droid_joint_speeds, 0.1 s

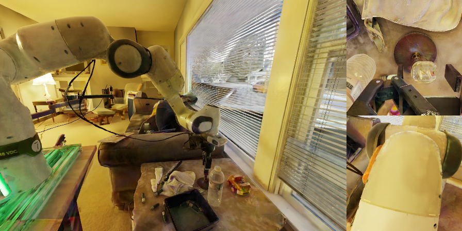R joints 6 70 4 -73 -6 141 33, 695 121 102, -2 1 -100, 34 94 0, 63. Camera 346 -469 579, 26 93 -27, 96 -26 2

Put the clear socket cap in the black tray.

[0.01, -0.01, -0.01, -0.03, 0.00, 0.02, 0.02, 0.36]
